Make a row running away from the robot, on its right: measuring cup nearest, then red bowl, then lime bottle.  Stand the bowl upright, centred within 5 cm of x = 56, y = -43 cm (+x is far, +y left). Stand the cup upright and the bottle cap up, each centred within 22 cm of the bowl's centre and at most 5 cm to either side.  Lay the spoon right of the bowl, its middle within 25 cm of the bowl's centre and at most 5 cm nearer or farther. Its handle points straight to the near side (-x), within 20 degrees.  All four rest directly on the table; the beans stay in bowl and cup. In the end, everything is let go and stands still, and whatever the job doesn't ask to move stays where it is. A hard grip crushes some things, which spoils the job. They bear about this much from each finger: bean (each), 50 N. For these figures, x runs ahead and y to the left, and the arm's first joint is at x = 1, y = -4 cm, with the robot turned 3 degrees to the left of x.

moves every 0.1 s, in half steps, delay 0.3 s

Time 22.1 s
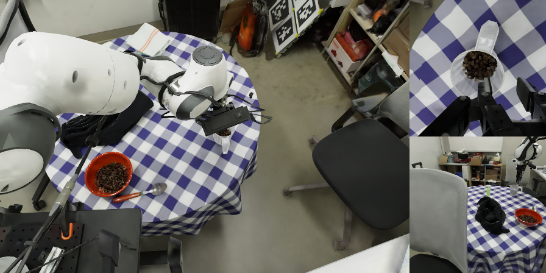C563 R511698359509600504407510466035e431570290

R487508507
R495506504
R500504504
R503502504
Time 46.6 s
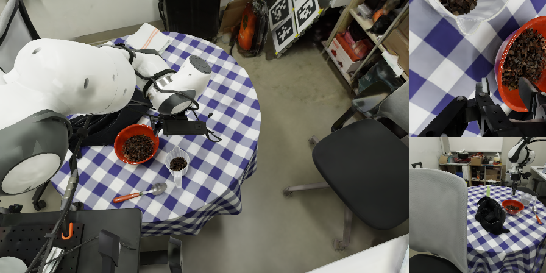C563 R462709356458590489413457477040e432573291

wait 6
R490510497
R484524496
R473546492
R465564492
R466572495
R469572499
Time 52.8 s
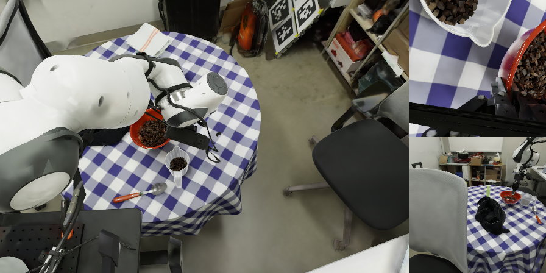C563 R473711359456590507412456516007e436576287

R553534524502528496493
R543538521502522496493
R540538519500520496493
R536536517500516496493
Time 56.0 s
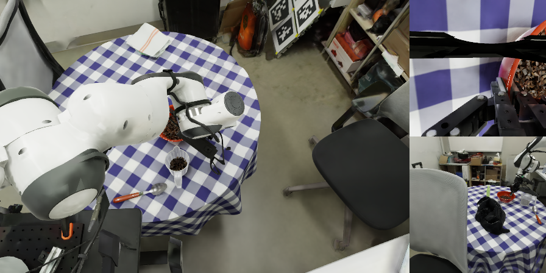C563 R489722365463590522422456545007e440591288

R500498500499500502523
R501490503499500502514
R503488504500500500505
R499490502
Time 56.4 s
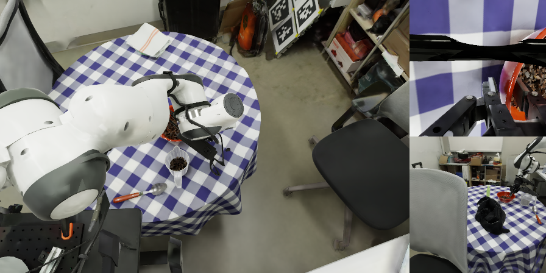C563 R488723364463590522422457545030e440592288

R498492499
R496494498
R496494498
R496494498
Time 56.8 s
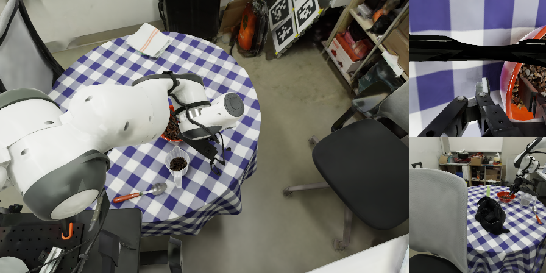C563 R489723365463590523422457545039e440592288

R496494498
R496494498
R504478493
R510462490
R510432469496506500500
R506408451492510498500
R478398424487520495500
R449396406483526493500
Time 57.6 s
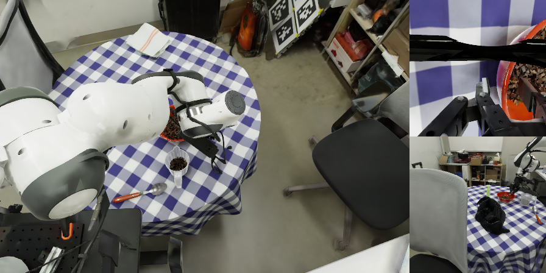C563 R490720365463590523421457544039e440589287

R426416402481530492500
R411436404480530491500
R408452406481530489500
R406468410479530488500
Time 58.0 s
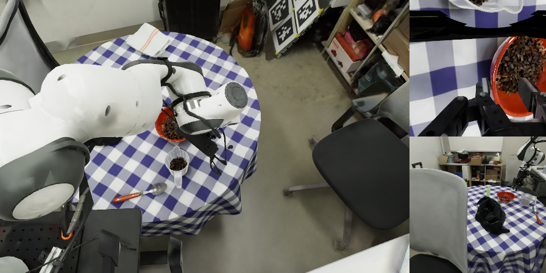C563 R490707358466592521424461552039e438575285

R409478412479532488500
R413482414481532489500
R416492415481532489500
R420500417482530490500
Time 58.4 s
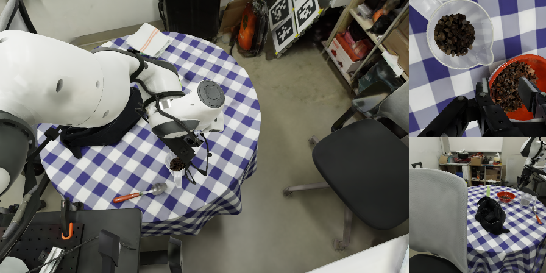C563 R479700347472595515430469565039e429558283

R422506418482530490500
R424514422482530490500
R427520426482528490500
R429526429482528490500
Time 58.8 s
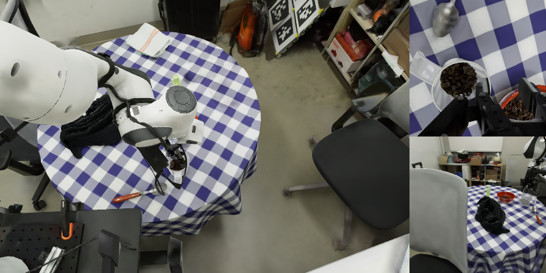C563 R468700337476596510438477575039e422550282

R432530433484526491500
R437534436486526492500
R445532442488522493500
R462522457489518494500
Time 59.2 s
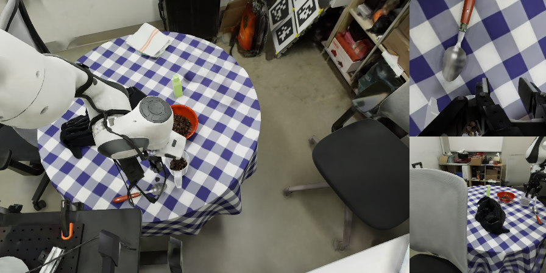C563 R457704327478598503448486584039e416547283

R471520466492516493500
R477518471492514493500
R479520475494512494500
R483520477494510494500
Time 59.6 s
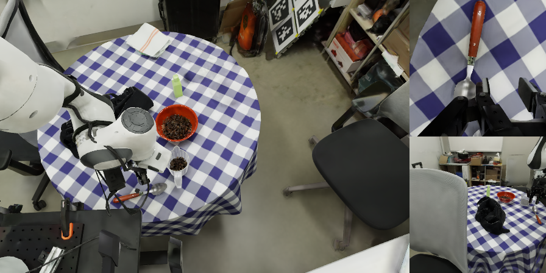C563 R447709318479598497457494590039e414546285

R487520482497510494500
R494518485497508494500
R493518487497508494500
R493518487497506494500
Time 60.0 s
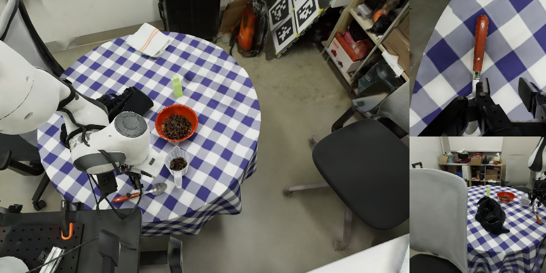C563 R443711314479598495461497592039e412546286

R493520487497506494500
R493520487497506494500
R498516492498506495500
R500514496498506495500
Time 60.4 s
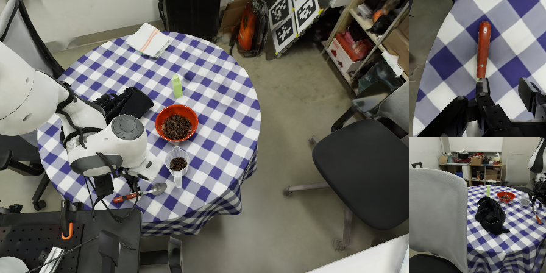C563 R441712312479598493464498593039e412547286

R504510497498504495500
R504510500500504496500
R504510500
R505510498
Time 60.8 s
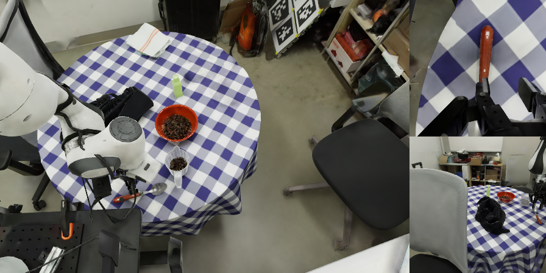C563 R440713311479597493465499594039e412547287

R503508499
R500508500
R499504502
hold
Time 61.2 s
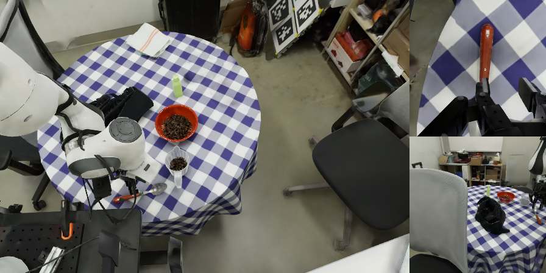C563 R440714311480598493466500594039e412548287

hold
hold
hold
R496514495
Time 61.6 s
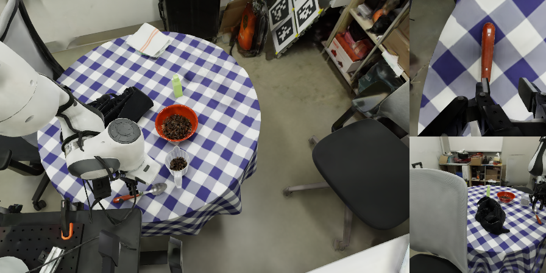C563 R440715311481598493466500594039e412548288

R495532488500498500500
R494552478
R494568469
R498566470
R502558476
R507544488504496502500
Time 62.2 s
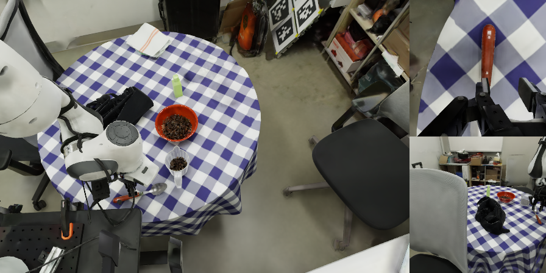C563 R439717310482598493467501594039e413550289

R510532499504494502500
R510522503504494502500
R509516505504494502500
R509512505504496502500
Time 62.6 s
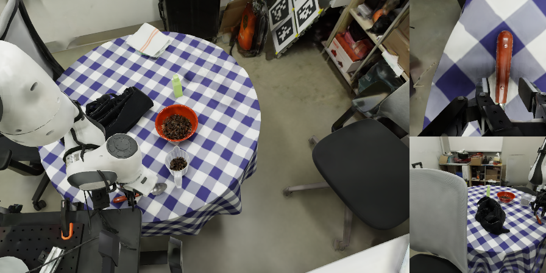C563 R438726305482598491468502595039e418556291

R507512504504496502500
R508510502504496502500
R508510502504496502500
R510508503504496502500
